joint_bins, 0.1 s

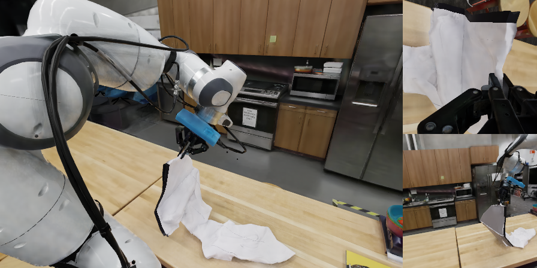R joints -8 -21 2 -134 28 95 -21, 371 80 357, -24 47 -85, -7 86 50, 9. Camera -125 -302 742, 77 46 -44, 50 -87 -4

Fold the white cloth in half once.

124 137 120 135 126 123 115 0
